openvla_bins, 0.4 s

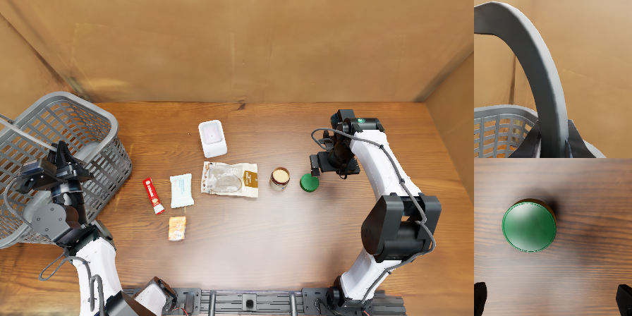R 295 48 808, 0 48 88, 100 -2 1, 92. L -417 -24 576, -31 -94 17, 95 -31 0, 14. Camera 858, -1 -47 -88

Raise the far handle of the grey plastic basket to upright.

128 128 128 128 128 128 230 125 131 126 137 131 126 23
